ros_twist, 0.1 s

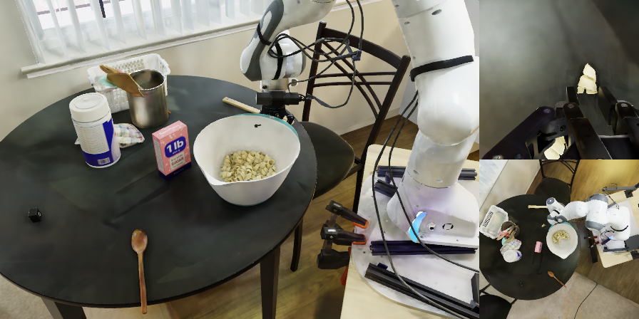R 428 -234 29, -10 29 -95, 93 36 1, 27. Camera 185 801 839, 25 -72 -64, -95 -32 0

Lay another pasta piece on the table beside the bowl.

twist: {linear: {x: -0.015, y: -0.055, z: 0.256}, angular: {x: -0.11, y: -0.07, z: 0.01}}
gripper: {position: 0.028}
